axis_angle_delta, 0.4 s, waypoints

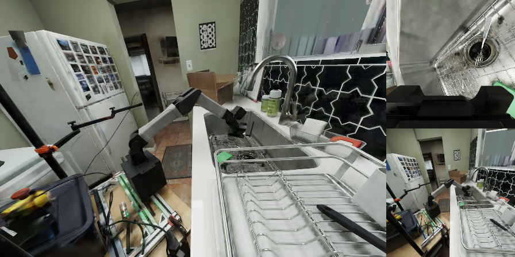R 595 -162 178, 65 1 -76, -75 -14 -65, 47. Camera -124 -553 627, 60 67 -44, 70 -70 -12

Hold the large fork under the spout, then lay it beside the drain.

position: 0.6 0.0 1.5; rotation: 0.01 -0.90 0.43 2.4; gripper: 4.8
